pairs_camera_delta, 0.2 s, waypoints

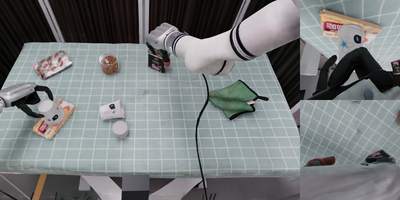R 36 -140 684, -7 58 81, -53 -71 47, 60, tips -17 90 126, -27 140 144, -26 81 86, -46 82 82, -62 81 71. L -364 25 714, 66 51 55, 18 -82 55, 62, tips 9 88 128, 24 139 147, 27 81 88, 40 86 67, 56 85 55. Camera 707, 2 -56 -83

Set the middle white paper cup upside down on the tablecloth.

R: position x=+0 y=+0 z=+0 grip=+27 thumb thumb_x=-1 thumb_y=-3 thumb_z=+3 index index_x=+0 index_y=+5 index_z=+0 | L: position x=+0 y=+0 z=+0 grip=-9 thumb thumb_x=+0 thumb_y=+1 thumb_z=-1 index index_x=+0 index_y=-2 index_z=+0
